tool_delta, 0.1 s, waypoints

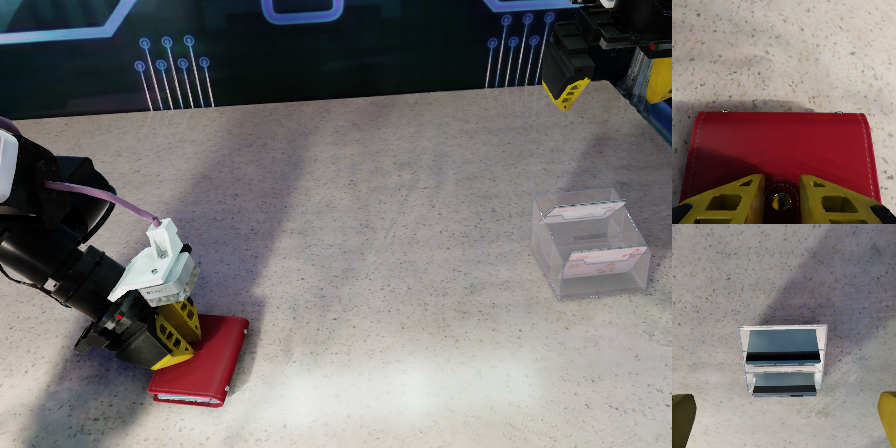R 280 297 532, -1 99 13, 99 0 10, 95. L -170 461 349, 69 71 -13, -12 -6 -99, 20. Camera 495, -2 66 75, 100 4 0

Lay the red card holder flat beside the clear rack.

R500500500500500500501 L517494482504499504480
